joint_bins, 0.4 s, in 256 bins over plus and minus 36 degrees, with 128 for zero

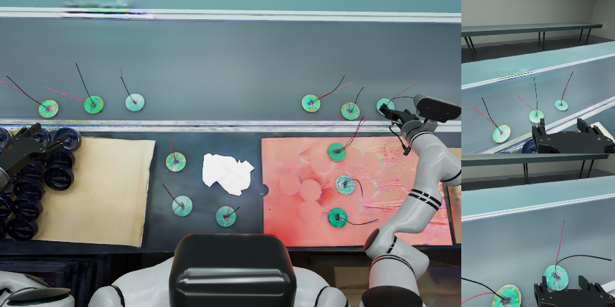R joints 19 104 -48 -70 -151 -60 157, 464 -523 61, 67 -18 -72, -26 -97 1, 64. L joints 4 -98 31 95 102 98 -128, 333 421 193, 76 -31 -57, -37 -93 1, 64. Camera 149 0 863, 21 -3 -98, 1 -100 3

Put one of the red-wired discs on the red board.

122 132 120 119 131 128 126 255 128 128 128 128 128 128 128 255
